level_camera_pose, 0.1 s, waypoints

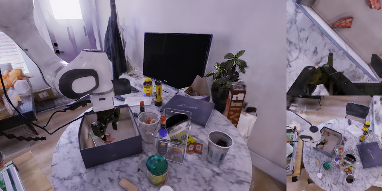R -162 409 463, -1 100 2, 47 -2 88, 67. Camera 571, -2 45 89, 100 4 0
R460602366499600502547498588067

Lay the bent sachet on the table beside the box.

R453608383500600500554500584068
